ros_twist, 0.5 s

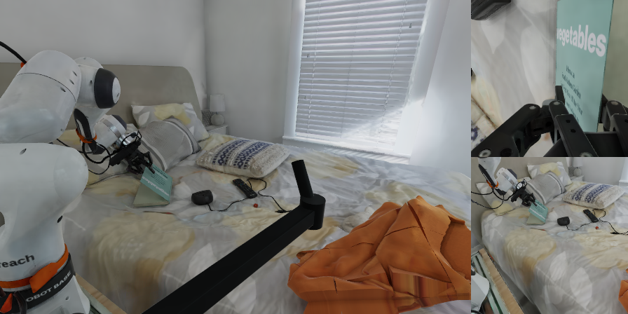R 602 427 117, 43 -39 -82, -52 63 -57, 33. Camera -113 -538 585, 79 52 -32, 55 -84 0

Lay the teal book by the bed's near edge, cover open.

twist: {linear: {x: 0.004, y: -0.005, z: 0.004}, angular: {x: 0.03, y: 0.02, z: 0.00}}
gripper: {position: 0.033}
